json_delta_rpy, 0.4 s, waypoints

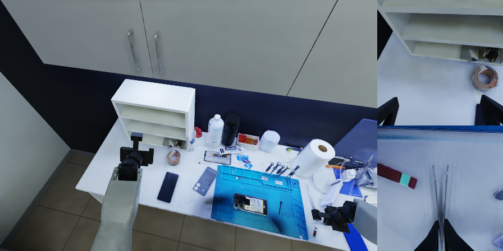R 361 -595 15, -1 0 -100, 98 -18 -1, 6. L 603 283 285, 79 7 -60, -1 -99 -13, 89. Base. Camera 157 61 1002, 64 0 -77, 0 -100 0

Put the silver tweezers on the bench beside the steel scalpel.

{"right": {"position": {"x": 7.0, "y": 2.8, "z": -1.3}, "rotation": {"roll": 0.1, "pitch": -0.7, "yaw": 0.1}, "grip": 0.24}, "left": {"position": {"x": 0.0, "y": 0.1, "z": 0.0}}}
